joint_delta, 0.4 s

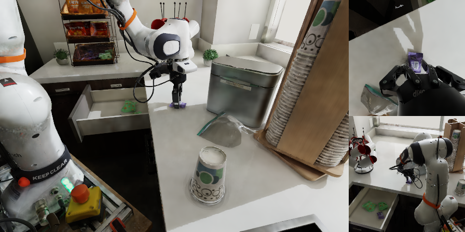R joints -1 10 -11 -132 1 143 51, 514 -110 11, 0 -1 -100, 90 43 0, 50. Camera -64 -502 407, 68 48 -55, 58 -81 0

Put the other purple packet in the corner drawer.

R501476498503492473505496
